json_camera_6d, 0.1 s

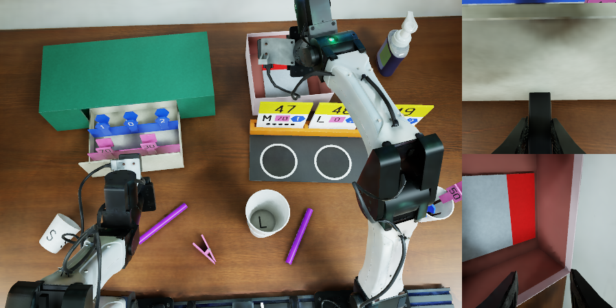R 150 -237 880, -6 -27 96, -6 -96 -28, 35. L -222 61 902, -9 -41 91, 99 -10 5, 15. Camera 897, 1 -36 -93
{"right": {"position": [0.150, -0.237, 0.880], "rotation": [-0.996, 0.079, -0.042, -0.064, -0.959, -0.276], "gripper": 0.035}, "left": {"position": [-0.222, 0.061, 0.902], "rotation": [-0.074, -0.908, -0.412, 0.993, -0.104, 0.051], "gripper": 0.015}}

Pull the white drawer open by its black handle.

{"right": {"position": [0.150, -0.237, 0.880], "rotation": [-0.996, 0.079, -0.042, -0.064, -0.959, -0.276], "gripper": 0.036}, "left": {"position": [-0.221, 0.075, 0.898], "rotation": [-0.072, -0.911, -0.407, 0.993, -0.103, 0.053], "gripper": 0.007}}
